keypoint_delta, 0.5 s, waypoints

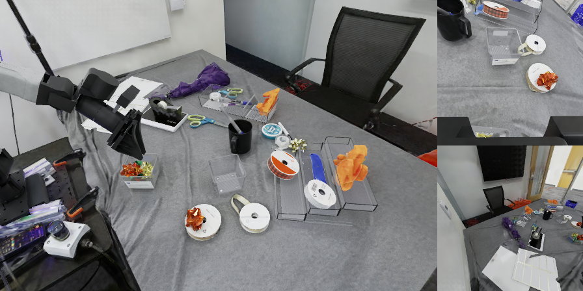R -252 471 498, 73 66 -14, 3 -24 -97, 29. Camera 623, -4 67 74, 100 6 0

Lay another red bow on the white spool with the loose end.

R422521541493517500483491445
